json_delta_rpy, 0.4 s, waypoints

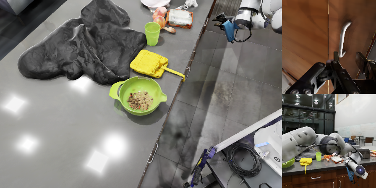R 781 -327 -62, 84 13 -52, 45 36 82, 33. Camera 55 621 763, 46 -23 -86, -46 -89 -1

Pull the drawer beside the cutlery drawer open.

{"arm": {"position": {"x": 63.4, "y": 13.9, "z": -41.2}, "rotation": {"roll": 0.1, "pitch": -0.1, "yaw": 0.0}, "grip": 0.38}}
